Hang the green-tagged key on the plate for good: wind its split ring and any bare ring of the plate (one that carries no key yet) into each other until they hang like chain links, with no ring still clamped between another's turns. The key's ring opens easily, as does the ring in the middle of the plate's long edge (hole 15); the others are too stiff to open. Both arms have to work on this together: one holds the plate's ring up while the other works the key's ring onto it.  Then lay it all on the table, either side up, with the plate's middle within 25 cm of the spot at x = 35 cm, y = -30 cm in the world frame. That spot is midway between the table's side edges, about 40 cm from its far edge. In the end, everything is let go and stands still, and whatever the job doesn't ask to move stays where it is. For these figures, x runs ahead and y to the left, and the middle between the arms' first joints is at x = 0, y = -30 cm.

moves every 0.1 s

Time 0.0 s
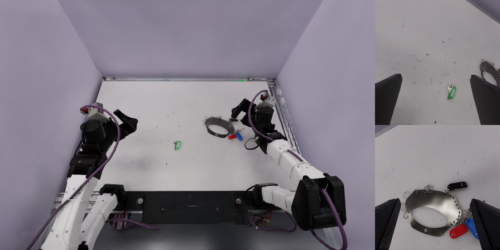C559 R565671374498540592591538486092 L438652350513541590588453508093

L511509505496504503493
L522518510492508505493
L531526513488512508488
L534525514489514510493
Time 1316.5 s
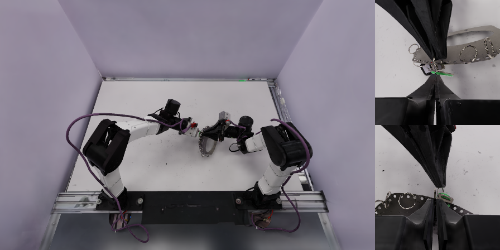C559 R519687349402505518518503598002 L518684353588548494467550419002

L499499497
L499500498
L500501498
L500501498
L500501498
L500501498
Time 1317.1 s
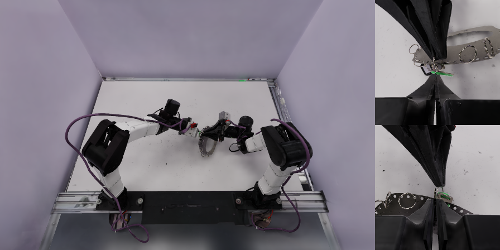C559 R519687349402505518518503598002 L518684353588547494468550420002

hold
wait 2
L500501497
L499501495
L499501496
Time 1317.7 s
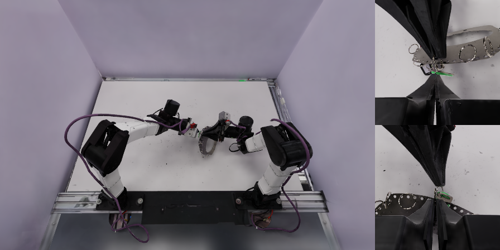C559 R519687349402505517517503598002 L518684353588547494468550420002

L500500496
L501501497
L501501497
L501501497
L501501497
L501501497
L501501498
L501501498
L500501498
L500501498
L500501498
L500501498
L500501496
L499501495
L499501495
L499501495
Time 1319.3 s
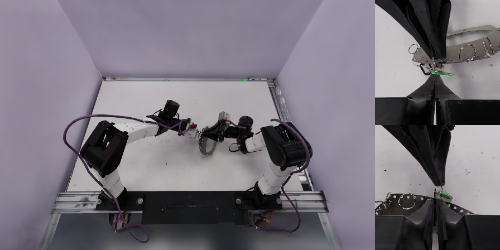C559 R519687348402505516517503599002 L517684352588547495468550420002

L500501496
L500501496
L500501496
L500501496
L500501496
L500501496
L500501496
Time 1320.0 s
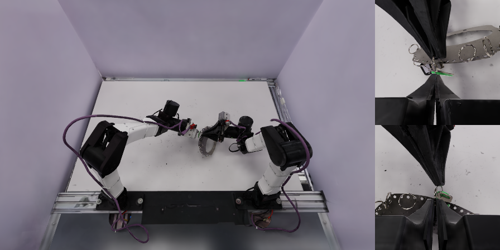C559 R519687348401505516517503599002 L517684352588547495468551420002

L500501496
L500501497
L500501497
L500501497
L499501497
L497501497
L498500498
L498500498
R501500502 L498501498
R501500502 L498500498
L498500498
L498500498
L499500499
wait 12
L499499499
L498499500
L498499500
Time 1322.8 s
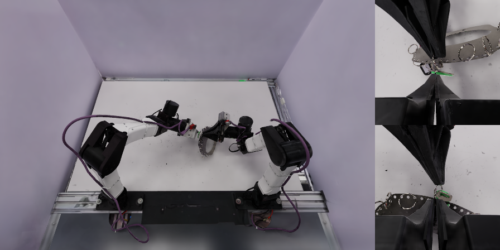C559 R519687348401505516516504599002 L517684352588547495468551420002

L498499500
L498499500
L498499500
L498499501
L498499501
hold
L498499501
hold
R501499502
R501499502
R501499502
R501499502
L497500502
R501499502 L497501503
R501499502 L497501503
R501499502 L497501503
R501499502 L497501502
R501499502 L498501502
R501499502 L498501502
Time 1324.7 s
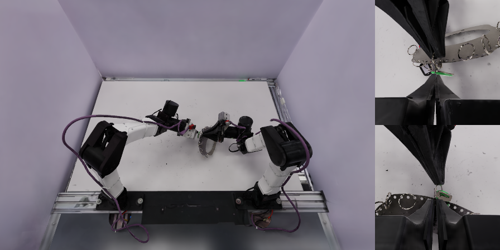C559 R518687348401505515516504599002 L517684351588547494467551420002

R501499502 L497501503
R501499502 L497501503
R501499502 L497500503
R501499502 L498501502
R501499502 L498501503
R501499502 L498501503
R501499502 L497501503
R501499502 L497501503
R501499502 L497501502499496500498
R501499502 L497501502499492500498
R501499502 L497501501498489499498
R501499502 L496501501497486500498
R502500504 L498500503498488501498
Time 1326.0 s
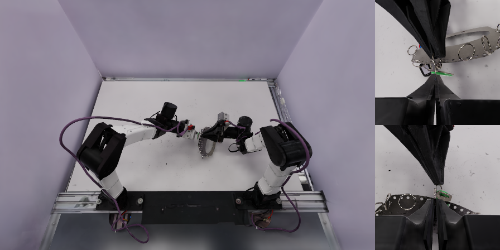C559 R518687347401505514514504599002 L516684350589545497472550418002

R504500505 L499501505498490501498
R504500506 L499501505499492501498
R504500506 L499501505500493501498
R504500506 L499501505501494502498
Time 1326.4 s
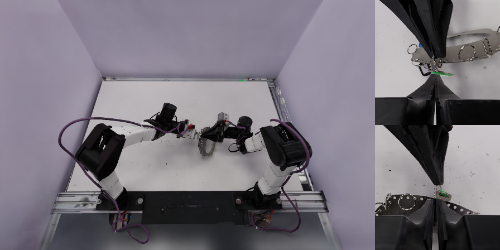C559 R518686347401505514514504599002 L516684350589545499475548416002

R504500506 L499501505501495502498
R504500506 L499501505502495502498
R504500506 L499501505502495502498
R504500506 L499501505502495502498
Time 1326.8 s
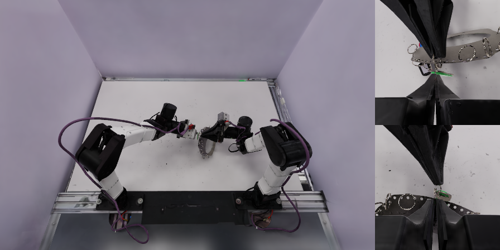C559 R518686347401505514514504599002 L516684350589545499475548416002

R504500505 L499501505502495502498
R503500505 L499501505501495501498
R503500505 L499501505501495501498
R503500505 L499501505501496501498
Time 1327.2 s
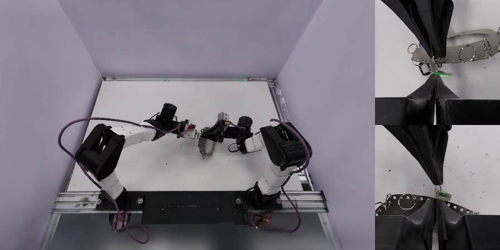C559 R518686347401505514514504599002 L516684350589545500475548416002

R503500505 L498502504501493501498
R503500505 L498502502500489501498
R503500505 L498502501499486501498
R503500505 L498501500498485501498
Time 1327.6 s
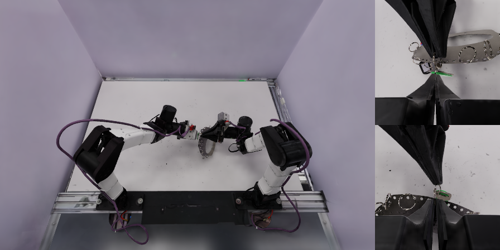C559 R518686347401505513513504599002 L516684350589545505481548415002

R503500506 L498501501498488501498
R504500506500503500499 L498501502498491500498
R504500507500503500499 L498501503499494500498
R504500507500503500499 L498502503499495500498
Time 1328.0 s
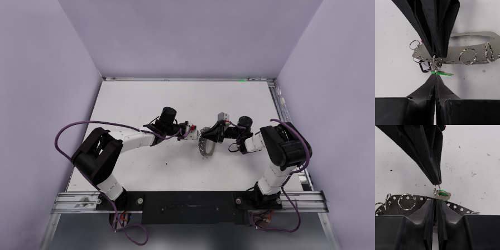C559 R518686346401505513513504599002 L516684350589545509485547413002

R504500507501503500499 L498502503500495501498
R504500507501503500499 L498502502500496501498
R504500507501503500499 L498502502500496501498
R503501507501503500499 L498503502500496501498
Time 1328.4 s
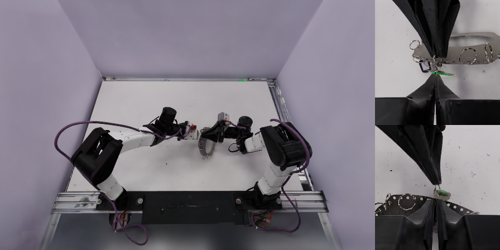C559 R518686347401505513513504599002 L516684350589545509486546413002

R504501507500503500499 L498503502500496501498
R504501507500503500499 L498503502500496501498
R504501506500503499499 L498503502500496501498
R504501506500503499499 L498503502500496501498
R504501506500503499499 L498503502500496501498
R504501507500503499499 L498502501499493501498
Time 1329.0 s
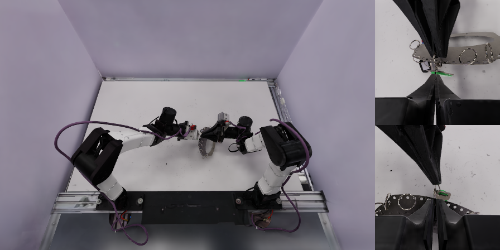C559 R518686347401505513513504599002 L516684350589545510486546412002

R504501506500503499499 L498502500498489501498
R504501506500503499499 L498502500497486500498
R504501507500504499499 L498501500497485500498
R504501508500504499499 L498501501497488499498
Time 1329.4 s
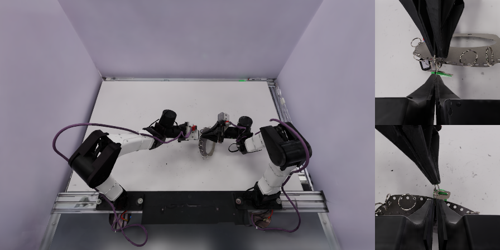C559 R518686346401504512512504599002 L516683349588545517494545411002

R504501508500504499499 L499501502498491500499
R504501508500504499499 L499501502499494500499
R504501508500505499499 L498502502499495500498
R504501508500505499499 L498502502500496500498
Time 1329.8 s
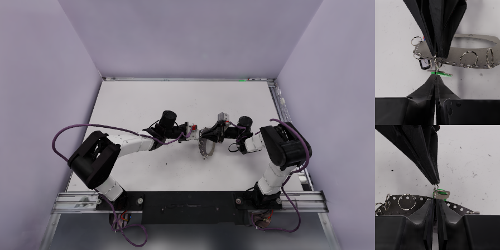C559 R518686346401504512512504599002 L516683349587545518496543410002

R504501508500505499499 L498502502500496501499
R504501508500505499499 L498502502500496501498
R504501508500505499499 L498502502500496501499
R504501508500505499499 L499502502500496501499
R504501508500505499499 L499502502500496501499
R504501508500505499499 L498502502500496501499
R504501508500505499499 L498502502500496501499
R504501508500505499499 L498502502500496501499
R504501508500505499499 L499502502499493500499
R504501508500505499499 L499502502498489500499
R504501508500505499499 L499502501498486499499
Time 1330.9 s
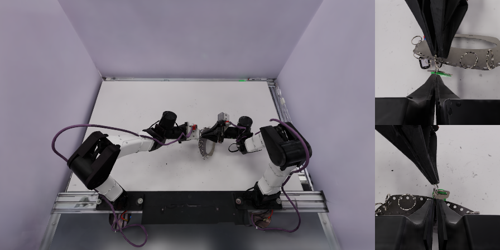C559 R518686346401504512512504599002 L516683349587545521499543410002

R504501508500504499499 L499502501497485499499
R504501508500505499499 L499502502498488499499
R504501508500505499499 L499502502498491499499
R504501509501505499499 L499502502499493500499
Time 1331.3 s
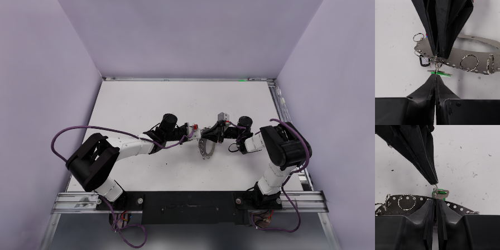C559 R518686346401504512512504599002 L516683349585545526507541409002

R504501509501505499499 L499502502500494500499
R504501508501505499499 L499502502500495500499
R504501509501505499499 L499502502500495500499
R504501508501505499499 L499502502500496500499
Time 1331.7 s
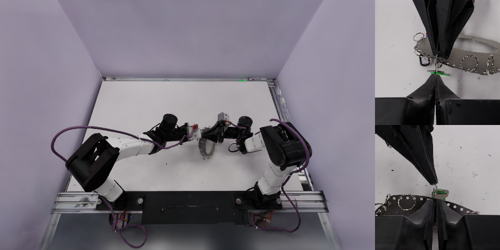C559 R518686346401504512512504599002 L516683349585545527508540409002

R504501508501505499499 L499502502501496500499
R504501508501505499499 L499502503501496500499
R504501509501505499499 L499502502501496500499
R504501508501505499499 L499502502501496500499
R504501509501505499499 L499502502501496500499
R504501508501505499499 L499502502501496500499
R504501508501505499499 L499502502500493500499
R504501508501505499499 L499502502499489499499
R504501508501505499499 L499502502498486499499
R504501508501505499499 L499502502498484498499
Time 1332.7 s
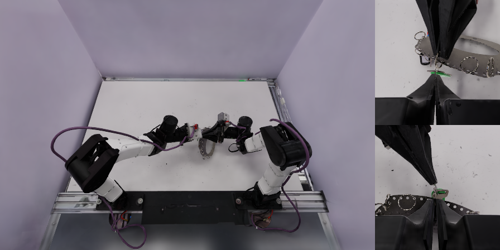C559 R518686346401504512512504599002 L516683349584545531513539409002

R504501508501505499499 L499502502498487499499
R504501509501505499499 L499502503499490499499
R504501509501505499499 L499502503499493499499
R504501509501505499499 L499502503500495499499
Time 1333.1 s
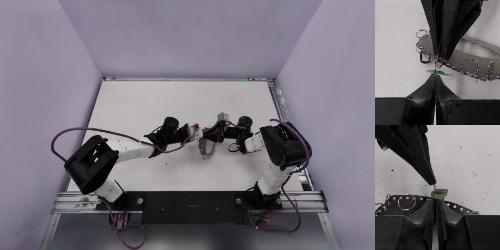C559 R518686346401504512512504599002 L516683349582545535518537409002

R504501508501505499499 L499502503501495500499
R504501509501505499499 L499502503501495500499
R504501509501505499499 L499502503501495500499
R504501509501505499499 L499502503501495500499
R504500509501505499499 L499502503501495500499
R504501509501505499499 L499502503501495500499
R504501509501505499499 L499502503501495500499
R504501509501505499499 L499502503501495500499
R504500509501505499499 L499502503501496500499
R504500509501505499499 L499502503501492499499
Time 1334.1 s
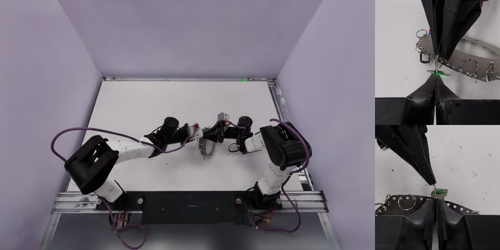C559 R518686346401505512512504599002 L516683349582545535519537409002

R504501508501505499499 L499502502500489499499
R504500509501505499499 L499502503499486498499
R504500509501505500499 L499501503499484498499
R504500509501505500499 L499501503499487498499
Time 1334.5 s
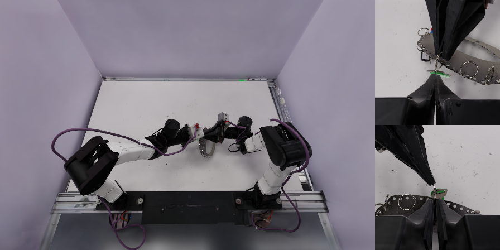C559 R518687346401505512512505599002 L516684349579545541526535410002

R504499509502505500499 L499501503500489498499
R504499509502505499499 L499501503500492498499
R504499509503504499499 L499501504501493499499
R504499509503505499499 L499501504501494499499
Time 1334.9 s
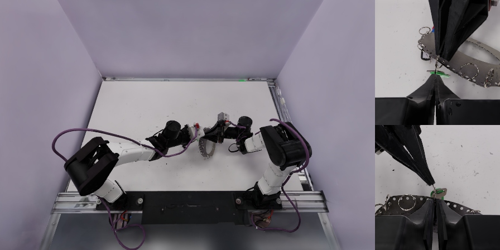C559 R518687346401505512512506599002 L516684349578545543530534411002

R504499509503505500499 L499501504501495499499
R504499509503504500499 L499501504502495499499
R504499509503504500499 L499500504502495499499
R504499509503504499499 L499500504502495499499
R504499509503504499499 L499501504502495499499
R504499509503505500499 L499501504502495499499
R504499509503505500499 L499501504502495499499
R504499509503504500499 L499501504502495499499
R504499509503504499499 L499501503501492499499
R504499509503504499499 L499501503500488498499
R504499509503504500499 L499501503499485498499
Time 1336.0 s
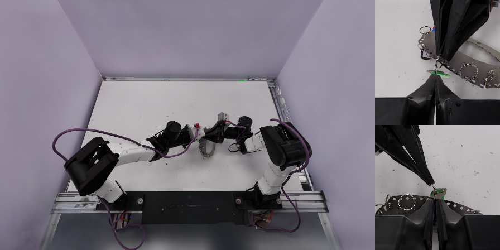C559 R518687346401505512512506599002 L516684349577545545533533411002

R503498509503504500499 L499500503499483497499
R503498509504504500499 L499500504500486497499
R503498509504504500499 L499500504500489498499
R503498509504504500499 L499500504501492498499
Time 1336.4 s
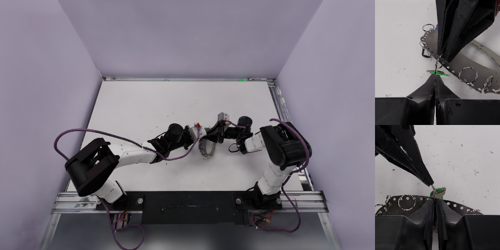C559 R518687346401505512512507599002 L516684349574545550540531414002

R503498509504504500499 L499500504501493498499
R503498509504504500499 L499499504502494499499
R503498509504504500499 L499499504502494499499
R503498509504504500499 L499499504502495499499
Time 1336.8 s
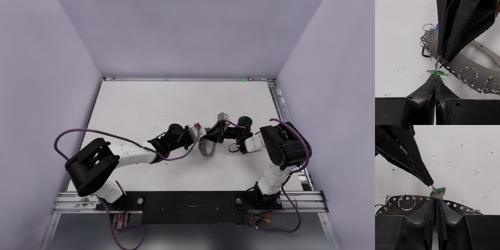C559 R518687346401505512512507599002 L516684349574545551541531414002

R503497509504504500499 L499499504502495499499
R503498509504504500499 L499499504502495499499
R503498509504504500499 L499499504502495499499
R503498509504504500499 L499499504502495499499
R503497509504504500499 L499500504502495499499
R503497509504504500499 L499499504502495499499
R503498509504504500499 L499499504502491498499
R503497509504504500499 L499499503501488498499
R503498509504504500499 L499499503500485497499
R503498509504504500499 L499500503500483497499
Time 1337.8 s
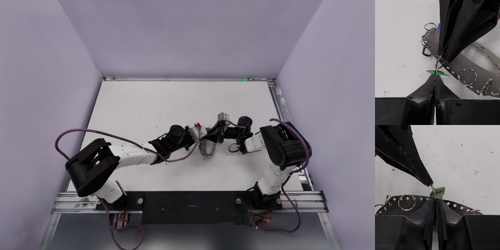C559 R518687346401505512512507599002 L516684349571545554546530416002

R503498509504504500499 L499499504500486497499
R503497509504504500499 L499500504501489498499
R503497509504504500499 L499500504501492498499
R503497510504504500499 L499499504502493498499
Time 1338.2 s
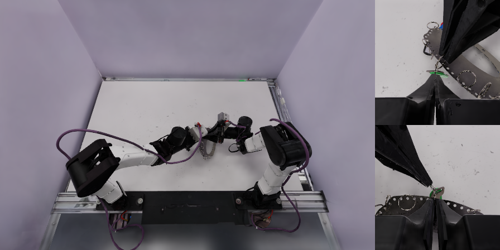C559 R518687346401505512512507599002 L516684349568545558550528418002

R503498510504504500499 L499499504502493499499
R503497509504504500499 L499500504502494499499
R503498509504504500499 L499499504502494499499
R503498509504504500499 L499500504502494499499
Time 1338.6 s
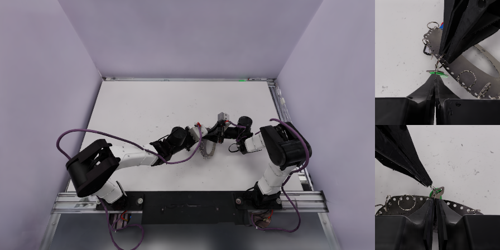C559 R518687346401505512512507599002 L516684349568545558551528419002

R503498509504504500499 L499500504502494499499
R503498509504504500499 L499499504502494499499
R503497510504504500499 L499500504502494499499
R503497509504504500499 L499499504502494499499
R503498509504504500499 L499500504502494499499
R503498509504504500499 L500499504502491499499
R503498509504504500499 L500499504501487498499
R503497509504504500499 L500500504501484498499
R503497510504504500499 L500499504500483497499
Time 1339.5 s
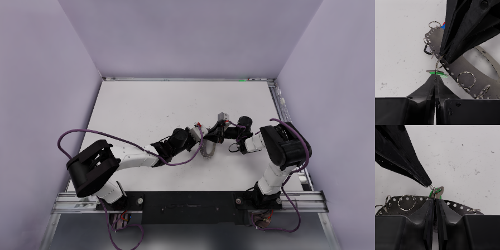C559 R518687346401505511512507599002 L516684349565545562556527422002

R503498510504505500499 L500500505501485498499
R503498511505505499499 L500500506501488498499
R503498511505505499499 L500500507501491499499
R503498511505505499499 L500500507502492499499
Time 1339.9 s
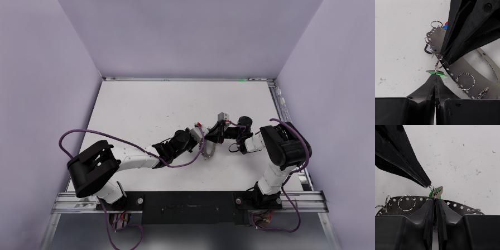C559 R518687345401505511511508599002 L516684348562545564560525424002

R503498511505505499499 L500500507502493499499
R503498511505505499499 L500500507502493499499
R503498511505505499499 L500500507502493500499
R503498511505505499499 L500500507502493500499
R503498511505505499499 L500500507503493500499
R503498511505505499499 L500499507503493500499
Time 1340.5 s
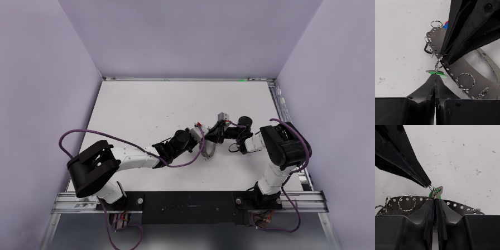C559 R518687345401505511511508599002 L516684348562545564560525424002

R503498511505505499499 L500499507503493500499
R503498511505505499499 L500499507503493500499
R503497511505505499499 L500500507503493500499
R503498511505505499499 L502500509503493500499
R503498511505505499499 L503500510503493500499
R503498512505505499499 L503500510503493500499
R503497511505505499499 L502500510503493500499
R502497510505505500499 L502500509503493499499
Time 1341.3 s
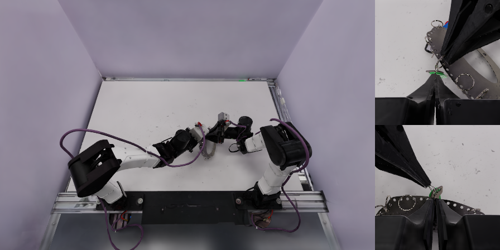C559 R518687346401505511512508599002 L517684349562545564561525424002

R502497510505505500499 L501500509503493499499
R502497510505505500499 L501500509503493499499
R502497510505504500499 L501500509503493499499
R502497510505504500499 L502500508503493499499
R502497510505505500499 L501500508503493499499
R502497510505505500499 L501500509503494499499
R502497510505504500499 L501500509503494499499
R502497510505504500499 L501500508503494500499
R502497510505504500499 L502500508503494499499
R502497510505505500499 L501500508503494499499
R502497510505505500499 L503500510503494499499
R502497510505504500499 L504501511503494500499
R502497510505504500499 L504500511503494499499
R501497509505504500499 L504500511503494499499
R500497508505504500499 L502501510503494499499
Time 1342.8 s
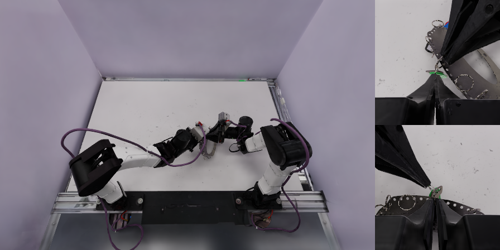C559 R519687346401505512513508599002 L517684349561545565561525425002

R500497508505504500499 L502500509503494499499
R500497508505503500499 L502500509503494499499
R500497508505503500499 L502500509503494499499
R500497508505503500499 L502500509503494499499
R500497508505503500499 L502500509503494499499
R500497508505503500499 L502500509503494499499
R500497508505503500499 L502500509503494499499
R500497508505503500499 L502500509503494499499
R500497508505503500499 L502501509503494499499
R500497508505503500499 L502500509503494499499
R500497508505503500499 L504501511503494499499
R500497508505503500499 L505502512503494499499
R500497508505503500499 L505501512503494499499
R500496507505503500499 L504501511503494499499
R499495505506502500499 L504500509503495499499
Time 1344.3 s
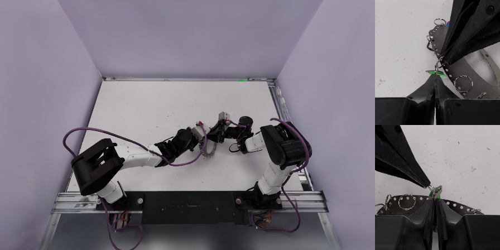C559 R519688347401506514515508599002 L518685350560546565562525425002

R499495505505501500499 L504499509503495499499
R499495505505501500499 L504499509503495499499
R499495504505501500499 L504499509503495499499
R499495504505501500499 L504499509503495499499
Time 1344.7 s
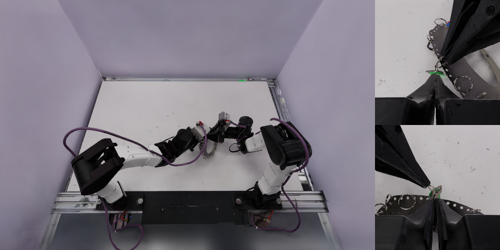C559 R519688347401506514515508599002 L518685350560546566562526426002

R499495504505501500499 L503499509503495499499
R499495504505501500499 L503499508503495499499
R499495504504501500499 L503499508503495499499
R499495504504501500499 L503499508503495499499
R499495504504501500499 L503499508503495499499
R499495504504501500499 L503499508503495499499
R499495504504501500499 L503499508503495499499
R499495504504501500499 L503499508503495499499
R499495504504501500499 L503499508503495499499
R499495504504501500499 L503499508503495499499
R499495504504501500499 L503499508503495499499
R499495504504501500499 L503499508503495499499
R499495504504501500499 L503499508503495499499
R499495504504501500499 L503499508503495499499
R499495504504501500499 L504499508503495499499
R499495504504501500499 L503499508503495499499
R499495504504501500499 L504499508503495499499
R499495504504501500499 L503499508503495499499
R499495504504501500499 L503499508503495499499
R499495504504501500499 L503499508503495499499
R499495504504501500499 L503499508503495499499
R499495504504501500499 L503499508503495499499
R499495504504501500499 L504499508503495499499
R499495504504501500499 L503499508503495499499
R499495504504501500499 L503499508503495499499
R499495504504501500499 L503499508503495499499
R499495504503501500499 L503499508503495499499
R499495504503501500499 L503499508503495499499
R499495504503501500499 L503499508503495499499
R499495504503501500499 L504499508503495499499
R499495504503501500499 L503499508503495499499
R499495504503501500499 L503499508503495499499
R499495504503501500499 L503499508503495499499
R499495504503501500499 L504499508503495499499
R499495504503501500499 L503499508503495499499
R499495504503501500499 L503499508503495499499
R499495504503501500499 L502498510503495499499
R499495504503501500499 L501497511503495499499
R499495504503501500499 L501497511503495499499
R499495504503501500499 L501497511503495499499
R499495504503501500499 L501497511503495498499
R499495503503501500499 L501497511503495498499
R499495504503501500499 L501497511503495498499
R499495503503501500499 L501497511503495499499
R499495503503501500499 L501497511503495499499
R499495504503501500499 L501497511503495498499
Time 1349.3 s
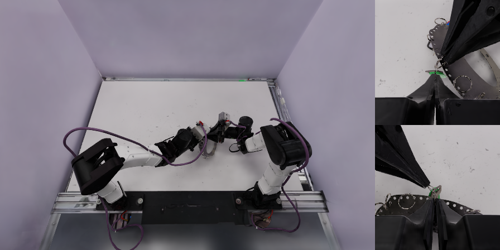C559 R519688347401506515515506599002 L518685350560546565562525425002

R499495503503501500499 L501497511503495498499
R499495503503501500499 L501497511503495498499
R499495503503501500499 L501497510503495498499
R499495503503501500499 L501497510503495498499
R499495503503501500499 L501497511503495498499
R499495503503501500499 L500496512503495498499
R499495503503501500499 L499494513503495498499
R499495503503501500499 L499494513503495499499
R499495503503501500499 L499494513503495499499
R499495503503501500499 L499495513504495499499
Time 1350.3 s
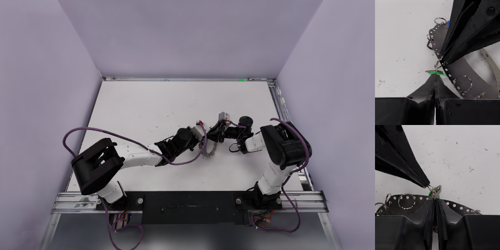C559 R519688348401506515515506599002 L518685351561546565561525425002

R499495503503501500499 L499494512504495498499
R499495503503501501499 L499495512504494499499
R499495503503501501499 L499494512504494499499
R499495502503501500499 L499494512504494499499
R499495502 L499495512504494499499
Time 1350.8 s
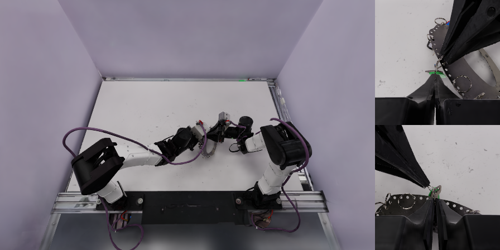C559 R519688348401506515516506599002 L518684351561546564561525425002

R499495502 L499495512504494499499
R499495502 L499495512504494499499
R499495502 L499495512504494499499
R499495502 L499495512504494499499
R499495502 L499495512504494499499
R499496502 L499496511504494499514
R499495502 L499496510504494499506
R499495502 L499497510504494499507
R492495485499491502499 L499491515507492496500
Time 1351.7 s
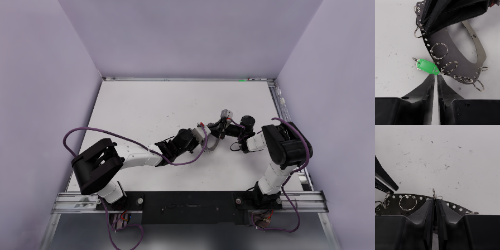C559 R522688356405507530531500595002 L518688347562552560557523421008

R487496475498486502499 L499486520509490495500
R488497474497485503499 L499484523510490494500
R489498474497485502499 L500481524511489494500
R491499477496487502499 L500480525511489494500
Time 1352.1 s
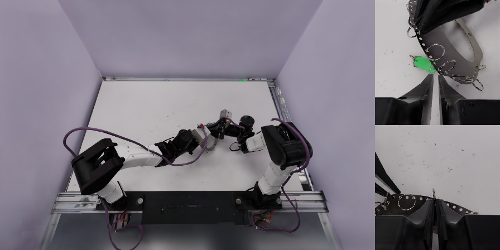C559 R521687354404506527527499596002 L518689346562553558556522420009

R494500480496489502499 L499480526511489494500
R496500484496491501499 L500480525511489494500
R498501488497493501499 L500480524511490494500
R499501492498496501499 L501480522510491494500
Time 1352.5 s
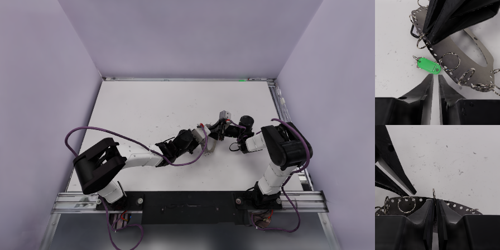C559 R520686351402505520520501598002 L517689348560552561558524422009

R500502495 L501479519509492494500
R500502498 L502481514508494494500
R501502500 L503485510506497496500
R501503501 L503489506504498497500
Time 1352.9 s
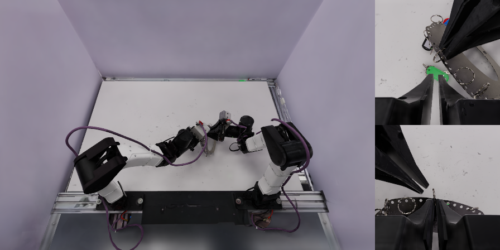C559 R519686350402505518518503598002 L517685352558545568564526428009

R501503501 L502495503
R501503501 L502498500
R501503500
R501504500
